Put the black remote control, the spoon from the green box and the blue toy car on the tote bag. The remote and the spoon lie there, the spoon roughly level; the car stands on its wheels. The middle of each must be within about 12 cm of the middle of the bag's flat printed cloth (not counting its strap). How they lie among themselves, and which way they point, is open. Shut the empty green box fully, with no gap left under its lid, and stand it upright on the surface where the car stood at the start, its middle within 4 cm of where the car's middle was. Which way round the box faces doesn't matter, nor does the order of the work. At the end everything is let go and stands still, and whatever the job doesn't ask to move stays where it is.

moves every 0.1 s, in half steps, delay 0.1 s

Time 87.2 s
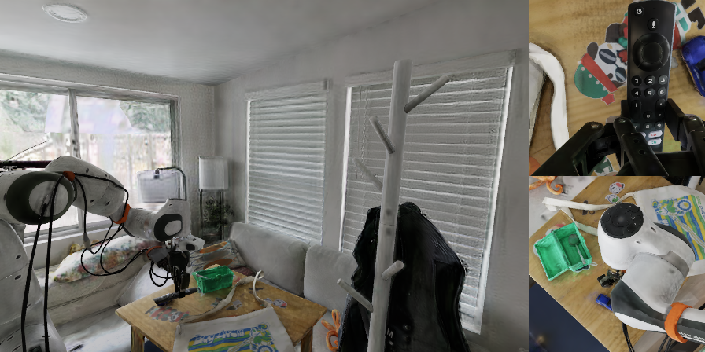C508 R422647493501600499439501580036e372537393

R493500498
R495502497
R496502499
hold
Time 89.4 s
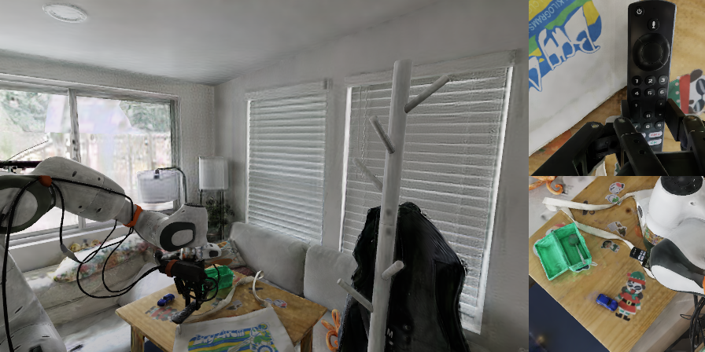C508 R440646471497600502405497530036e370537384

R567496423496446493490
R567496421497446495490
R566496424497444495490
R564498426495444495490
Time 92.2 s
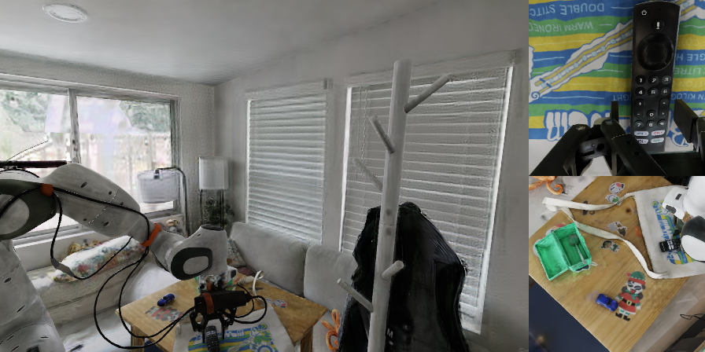C508 R461657448500600500405500470054e376537383

hold
hold
hold
hold
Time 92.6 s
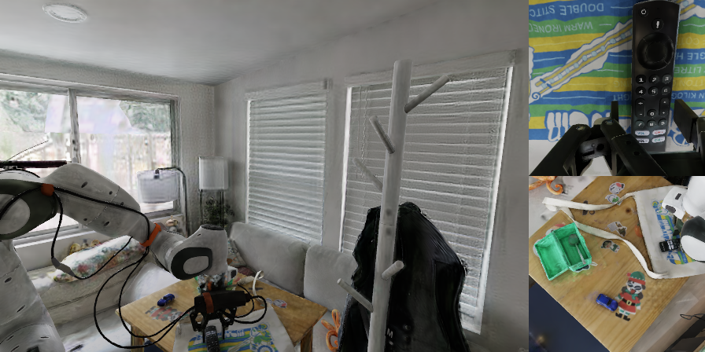C508 R461657448500600500404500471054e376537383

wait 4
R498470499
R498440499
R486418512500508500511
R475406523502518500511
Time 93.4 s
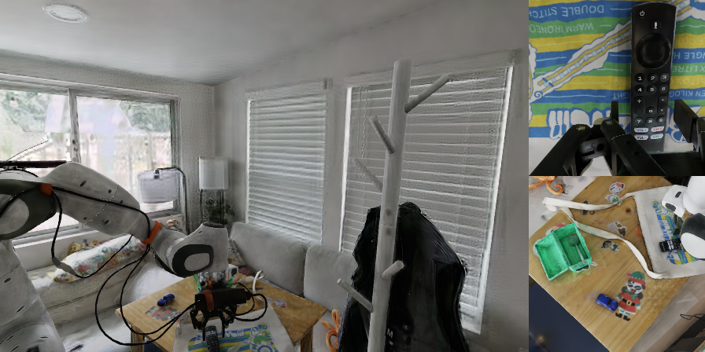C508 R461654448499600499404499471055e375537382

R454424538502524500508
R437444553502528500500
R425470562502526501500
R418486570505526503500
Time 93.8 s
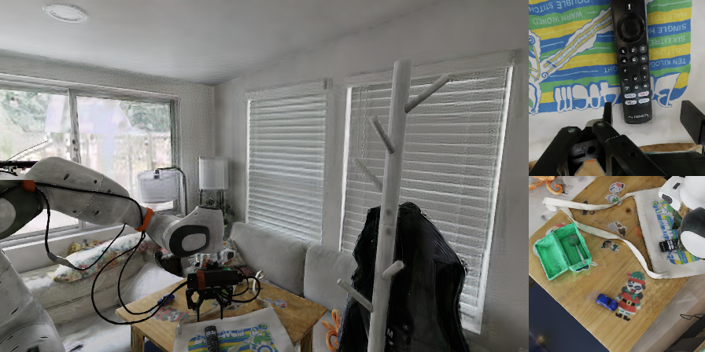C508 R456643453501600498402501482065e370537380

R416494575505524503500
R416496575505524505500
R413498573505524505500
R413498573505526505500
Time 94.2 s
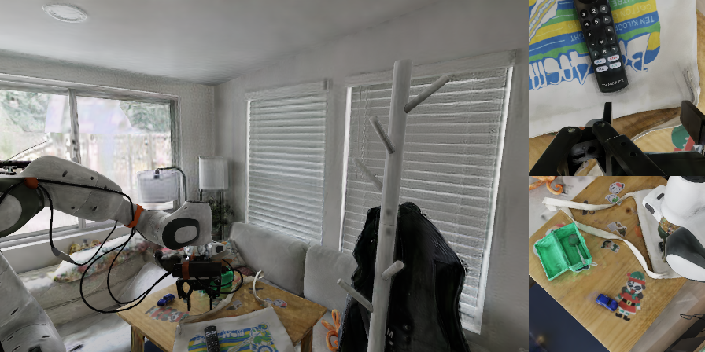C508 R446642463502600498400502494065e368537380

R416496575505526505500
R416496577505526505500
R418496578506524507500
R418498578506524507500
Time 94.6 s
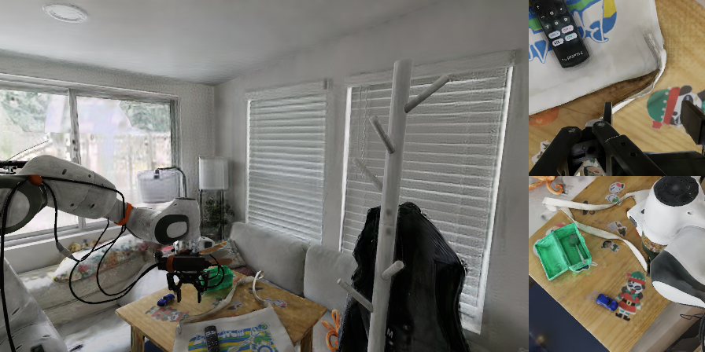C508 R435642473503600498400503507065e367537382

R421500580506524507500
R421500580504524507500
R419502582504524507500
R419502582504526507500
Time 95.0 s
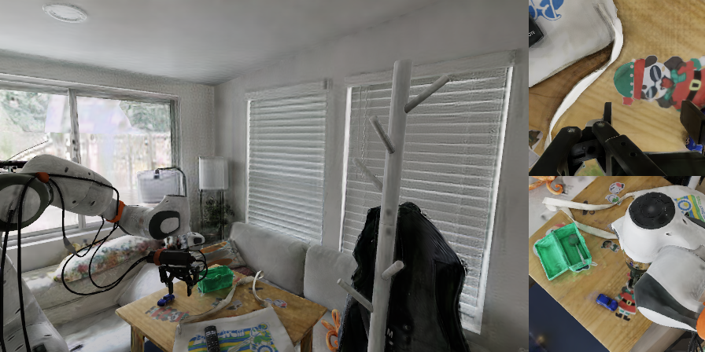C508 R424641483503600499402503518065e367537384

R425502579504524507500
R431502571504522507500
R441500562504518507500
R458500546504512507500
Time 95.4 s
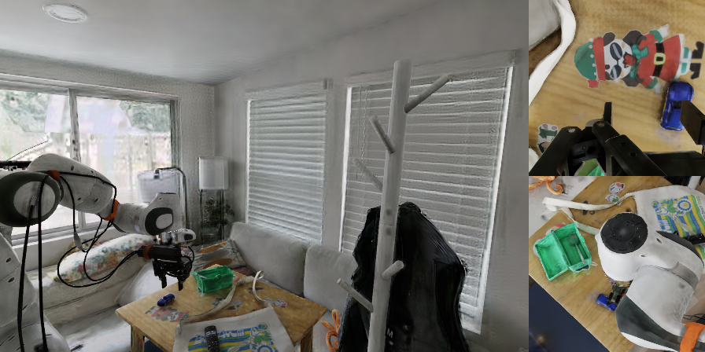C508 R415641492503600499404504529065e368537388

R464500538504510507500
R467500533502510508500
R467500531502510508500
R467502531502508508500
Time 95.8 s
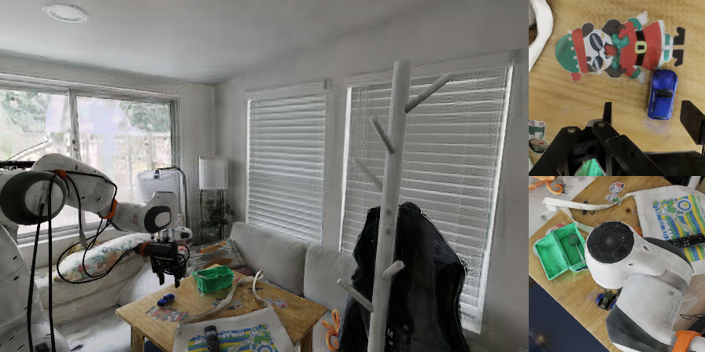C508 R411641497503600499406503534065e369537391

R467502527502506508500
R469500524502506508500
R471500524502506508500
R471500524502506508500
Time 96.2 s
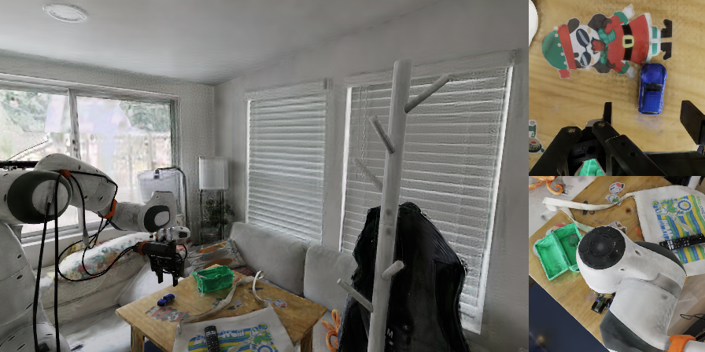C508 R409642500503600499407503537065e370537392

R474500519502504508500
R477500514502504508500
R480500511502502508500
R482500509502502508500
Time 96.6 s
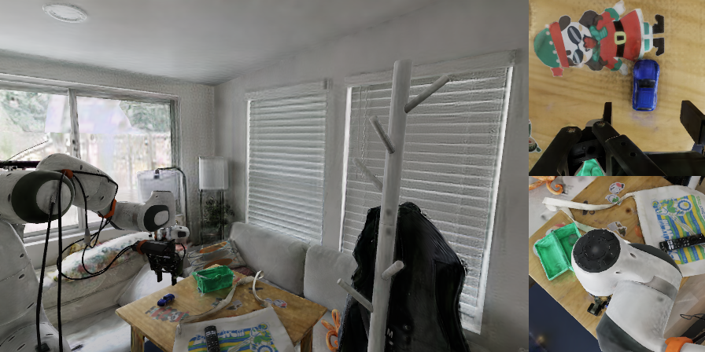C508 R407642501503600499408503538065e371537393

R484500508501502506500
R484500508501502506500
R485500506
R491500504
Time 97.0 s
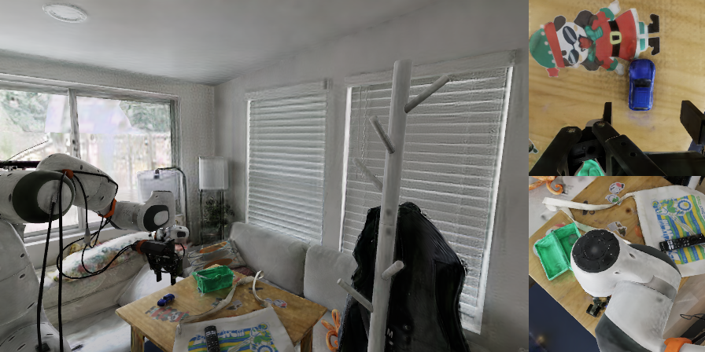C508 R406641502501600500408501539065e371537394

R496500501
hold
hold
hold
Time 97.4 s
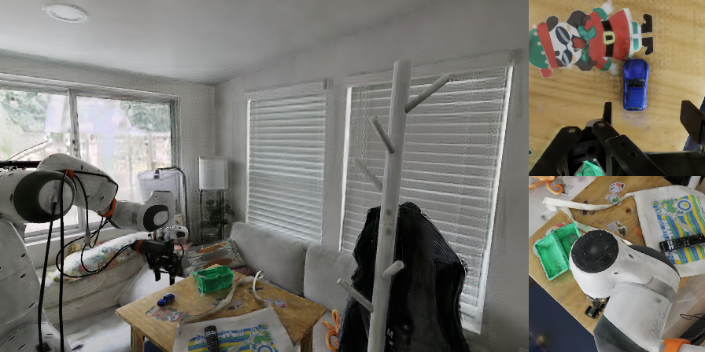C508 R405642503500600500408500539065e371537394

hold
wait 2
R501528498
R503556497
R503578497500502500500
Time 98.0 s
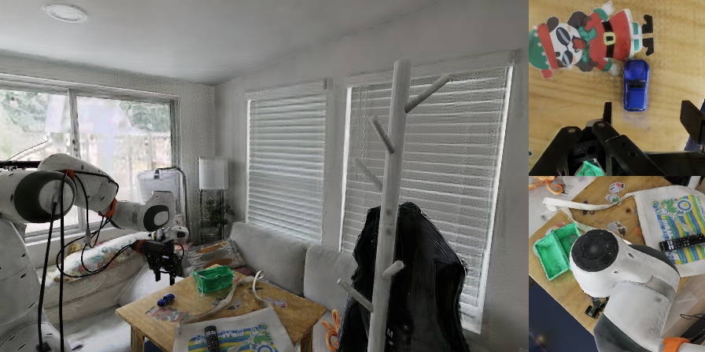C508 R405642502500600500408500539065e371537394

R506592499
R506588499
R506578499
R506550500503500495500
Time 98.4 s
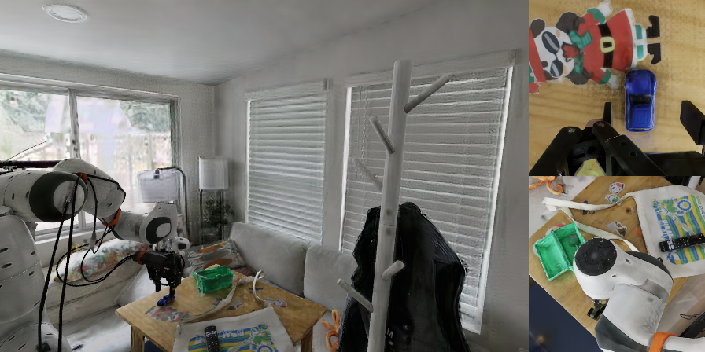C508 R405654502497600498409498540065e374537399

R506528500505498495500
R508512500504498493500
R508504498504498493500
R508504498504498493460
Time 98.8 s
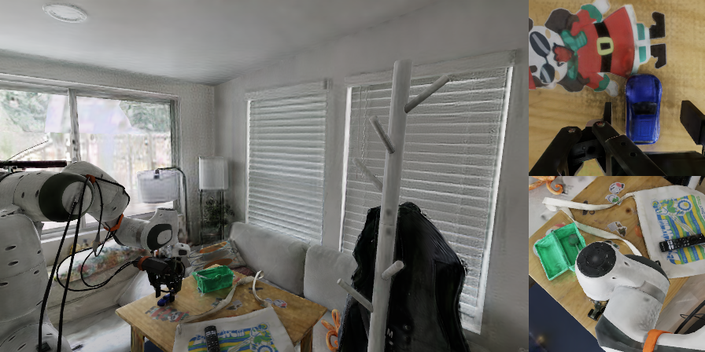C508 R405658502496600498409497541065e376538401

R507504496504498493460
R507504494502498493460
R504502493500498494460
R503498495501500496460
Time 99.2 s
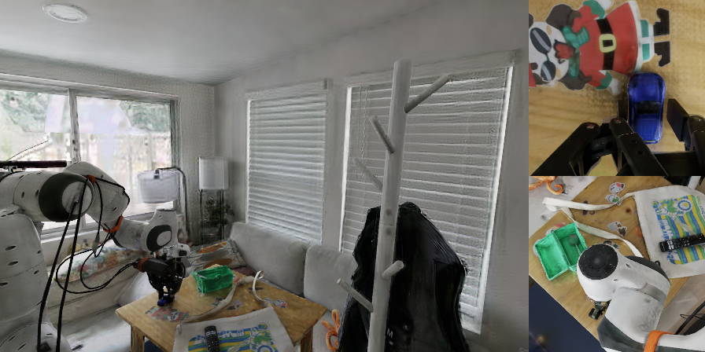C508 R405659502498600500408498540037e376538401

R501496496501500498467
R501496498501500498469
R501496498500500500469
R502498500500500500469
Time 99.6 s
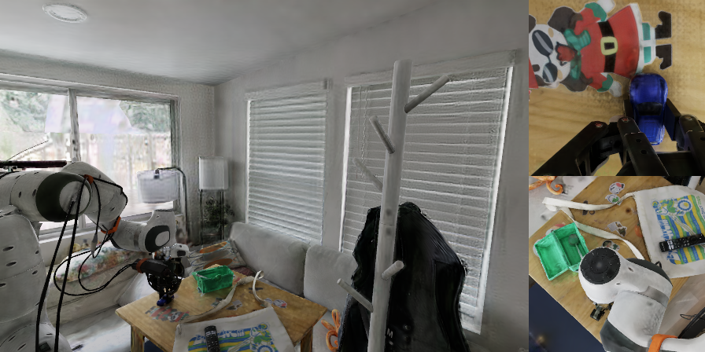C508 R405659502500600500408500540031e375538400

hold
hold
hold
hold
R500476500
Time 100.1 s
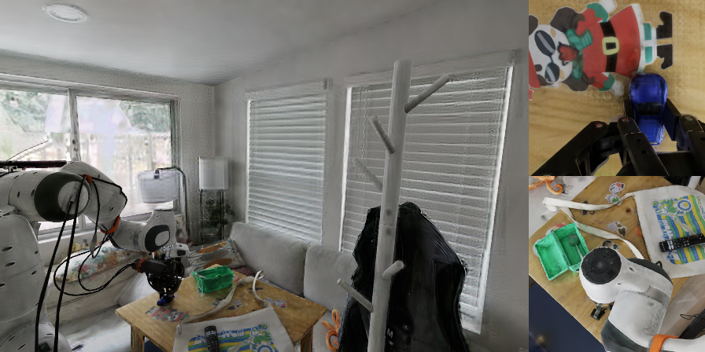C508 R406659502500600501408500540031e375538400

R500450500
R498426500
R498410500
R496428501
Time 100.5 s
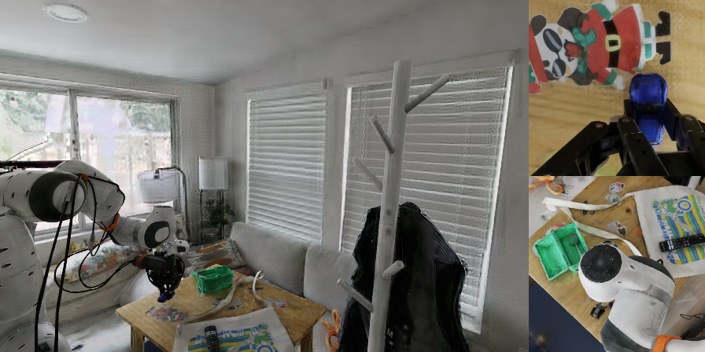C508 R406654502501600501408501540031e374537398

R494454500
R492480500498500507490
R492494500498500507490
R492496502498500507490
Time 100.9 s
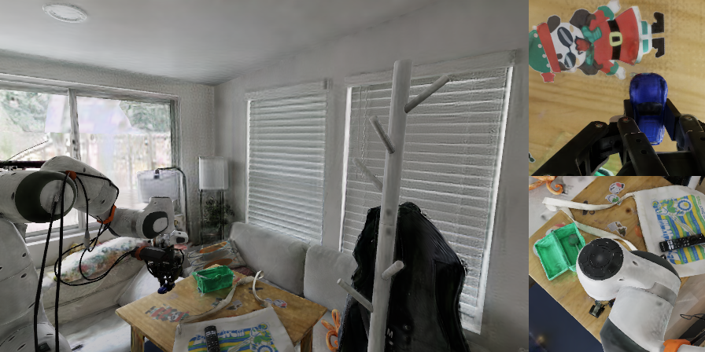C508 R407647502503600501408502540031e371537394

R492496502498500507490
R493496504498500507490
R495496505500500506490
R498498507
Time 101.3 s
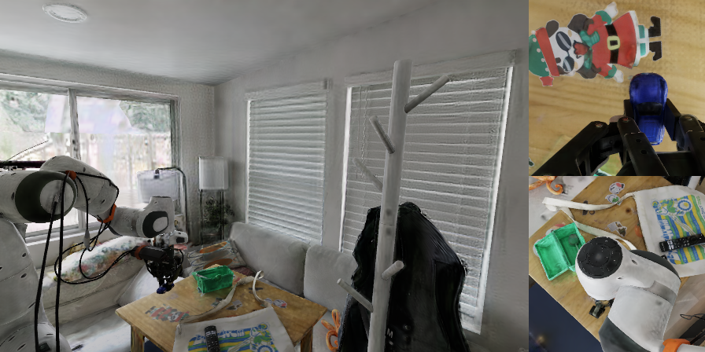C508 R406646501501600500409501541031e371537394

R500502506
R501504504
R500504502
hold
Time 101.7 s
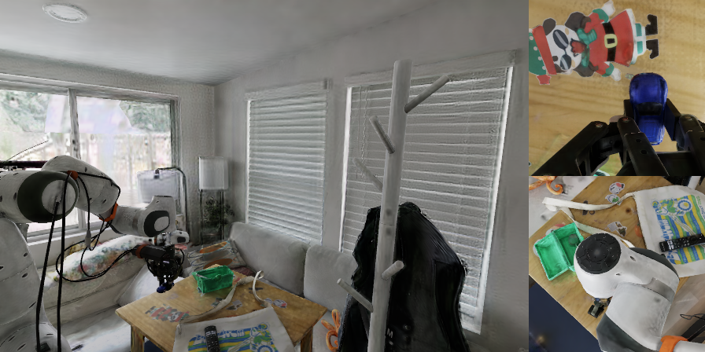C508 R406646502500600500409500541031e372537395

hold
hold
hold
R523498484500494500490
R546498470500488500490
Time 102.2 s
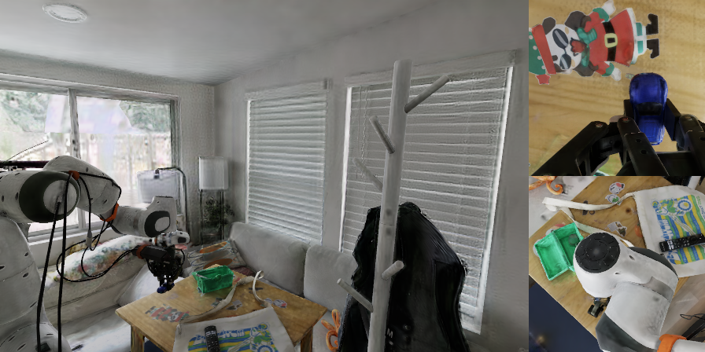C508 R406646502499600500408499540031e372537395

R567498454500484500490
R577498446500482498490
R580498439501482498490
R577498436501480496490
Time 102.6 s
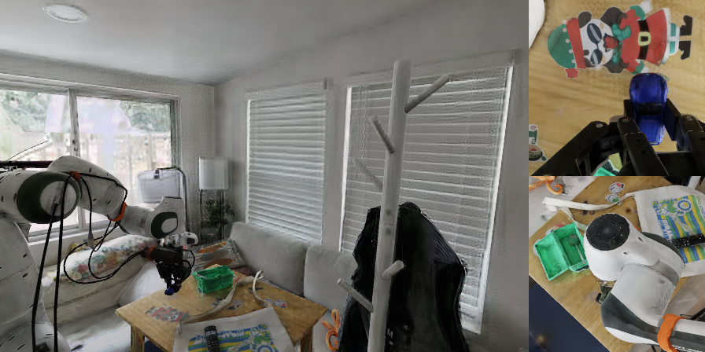C508 R415646498498600500406498533031e373537395

R576496434501480496490
R576496434501480496490
R576496434501480496490
R576498434499480494490
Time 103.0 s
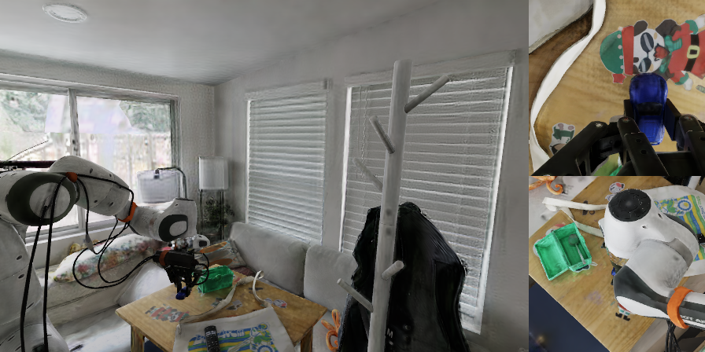C508 R427646491497600501403497524031e374537393

R576498434499480494490
R578498433499478494490
R578498431498478492490
R580498431498478492490
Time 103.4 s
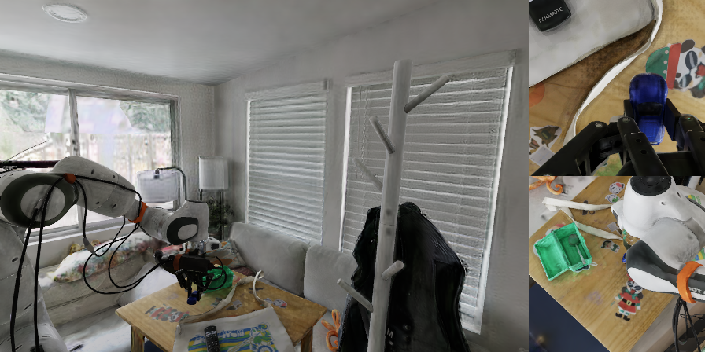C508 R439646484497600502401496514031e375537391

R578498433496478493490
R579498435496478493490
R581498436496478493490
R582498438496478493490
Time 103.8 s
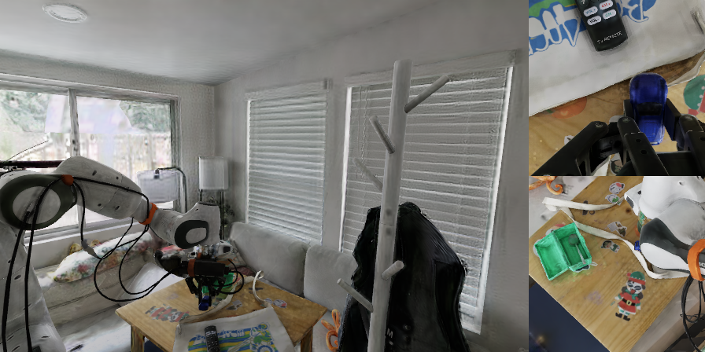C508 R450646475497600502400497504031e377537390

R584498442497478495490
R587498445497480495490
R588500447497480495490
R590500447495478495490
